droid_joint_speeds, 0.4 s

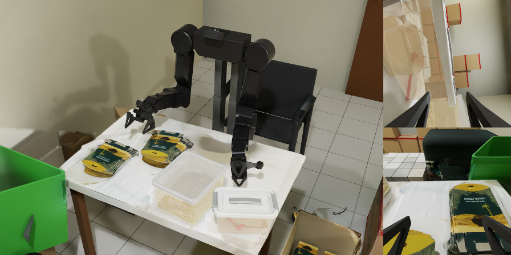R joints 1 6 -2 -113 -5 -1 44, 445 -237 169, 93 -1 -37, -1 -100 1, 99. L joints 6 7 18 88 75 4 4, 496 323 122, 92 39 -2, 7 -11 99, 49. Camera 1718 748 1263, -73 -39 -56, -47 88 0

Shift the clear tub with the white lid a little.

[0.00, 0.00, 0.00, 0.00, 0.00, 0.00, 0.00, 0.01, 0.15, -0.14, -0.07, -0.23, 0.28, -0.05, 0.19, 0.50]
